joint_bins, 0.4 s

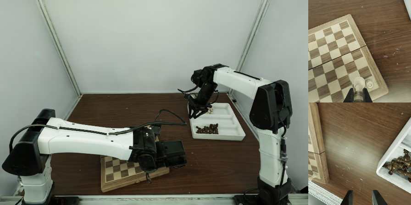R joints 24 119 110 -81 -19 3, 346 -187 141, -12 30 -95, 32 -89 -32, 28. L joints -84 112 93 -60 -42 -70, 156 9 145, 68 -6 -73, -15 -99 -6, 13. Camera -177 6 656, 78 0 -63, -1 -100 -1

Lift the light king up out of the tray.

120 137 138 133 141 88 72 140 105 105 122 165 132 0
